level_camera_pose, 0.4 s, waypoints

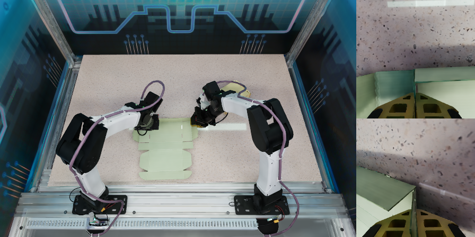R 66 925 506, -56 83 -1, 83 56 1, 1. L -130 914 500, 0 93 36, 100 0 -2, 1. Camera 946, 0 86 50, 100 0 0
R517731376444583499583556501001 L468729375500593536600500498001

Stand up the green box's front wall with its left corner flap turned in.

R517731376445583497583555498000 L468727376501586551600499499001
